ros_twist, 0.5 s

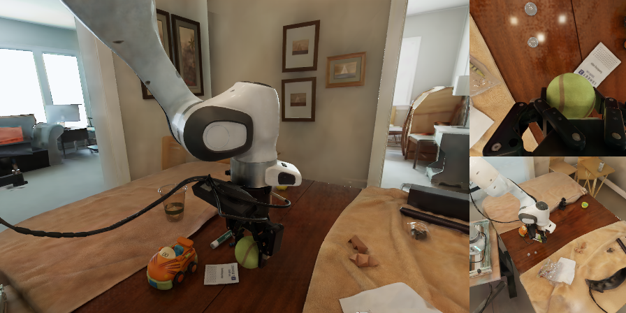R 492 -139 87, -1 2 -100, -2 100 2, 65. Camera 187 -438 419, 64 72 -26, 75 -67 -2

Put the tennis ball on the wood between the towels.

twist: {linear: {x: 0.000, y: 0.001, z: 0.000}, angular: {x: 0.00, y: 0.00, z: 0.00}}
gripper: {position: 0.024}
